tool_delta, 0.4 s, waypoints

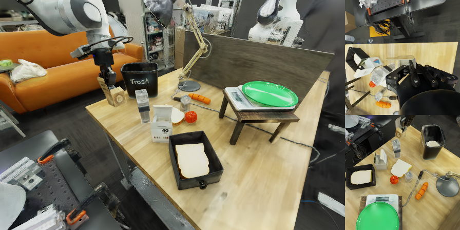R -272 319 546, 7 93 -37, -70 31 64, 7. Camera 445, 0 63 77, 100 -1 0

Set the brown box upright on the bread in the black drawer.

R520433405496502507501
